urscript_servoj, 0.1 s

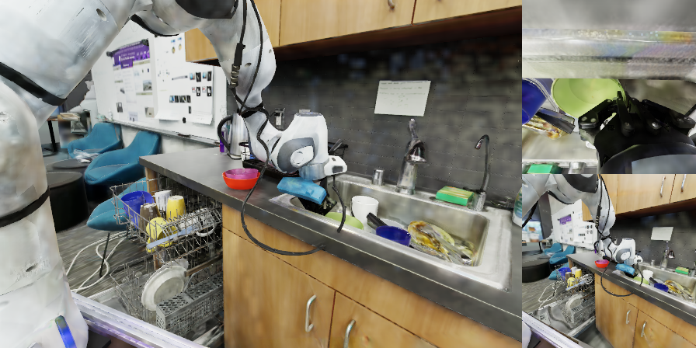R joints -27 37 -1 -111 12 166 -15, 595 -340 -55, 26 -12 -96, 41 91 -1, 10. Camera -163 -405 296, 91 31 -27, 33 -94 3
servoj([-0.4783, 0.6481, -0.0254, -1.9456, 0.2140, 2.8966, -0.2644])
rq_move(225)

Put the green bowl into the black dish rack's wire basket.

servoj([-0.4616, 0.5943, -0.0464, -1.9395, 0.2007, 2.8280, -0.2480])
rq_move(255)
